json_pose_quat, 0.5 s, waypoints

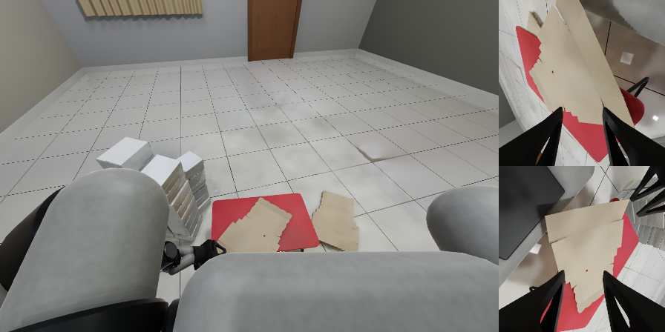R 224 -23 162, 36 46 -81, 55 59 59, 44. L 301 171 101, 27 -62 -74, -24 70 -67, 45. Base. Camera 63 60 835, 70 -1 -71, -1 -100 0
{"right": {"position": [0.224, -0.023, 0.162], "rotation": [0.092, 0.340, 0.888, 0.295], "gripper": 0.044}, "left": {"position": [0.301, 0.171, 0.101], "rotation": [0.084, -0.163, 0.918, -0.351], "gripper": 0.045}, "base": [0.000, 0.000, 0.000]}

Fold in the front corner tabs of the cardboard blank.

{"right": {"position": [0.217, -0.014, 0.134], "rotation": [0.105, 0.369, 0.867, 0.317], "gripper": 0.045}, "left": {"position": [0.302, 0.175, 0.100], "rotation": [0.086, -0.164, 0.919, -0.348]}}
